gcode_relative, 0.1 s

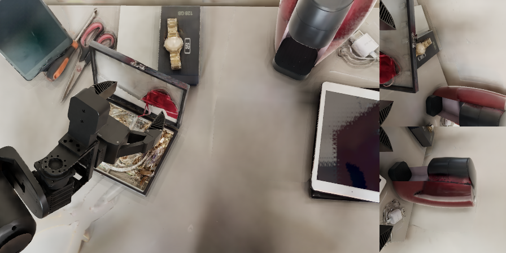R 368 -331 218, 93 27 -27, 28 -96 1, 94. L 447 122 192, 69 -52 -49, -60 -80 0, 94. Camera 173 55 954, 27 -2 -96, -6 -100 0

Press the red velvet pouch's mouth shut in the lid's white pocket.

T2 G91 G1 X9.4 Y0.4 Z-7.1 A-1.5 B-2.8 C1.9 S94.4
